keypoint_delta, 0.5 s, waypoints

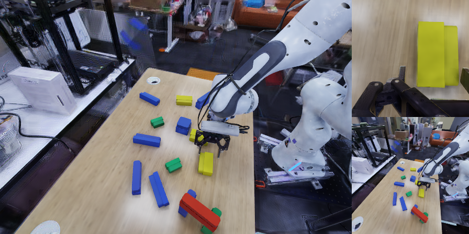R 172 647 401, -9 89 -45, -98 0 19, 76. Camera 686, 3 72 69, 100 -5 0

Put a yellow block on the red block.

R494515498507504508498505509
